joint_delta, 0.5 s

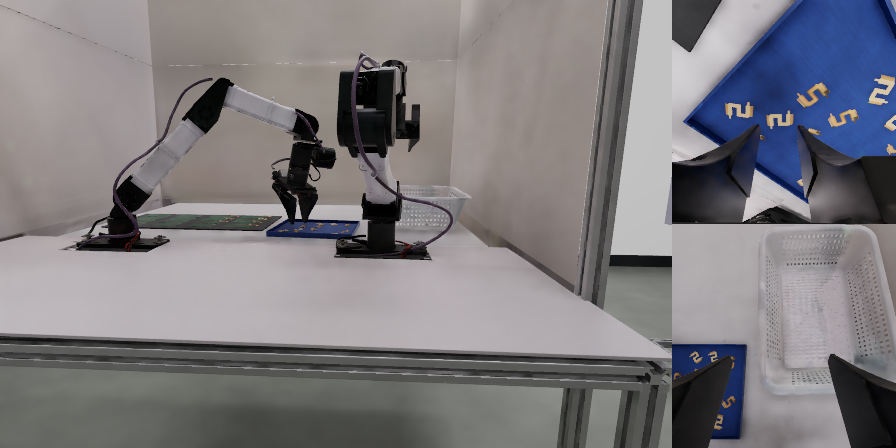R joints -11 34 47 -38 -6 -2, 233 -332 236, 90 -7 -43, -8 -100 0, 94. L joints -65 132 113 -78 -17 -110, 196 -78 39, 21 23 -95, 69 -72 -2, 38. Camera -890 -273 226, 98 8 -18, 8 -100 0

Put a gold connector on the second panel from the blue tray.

R500500500500500500499 L500504480528500500499
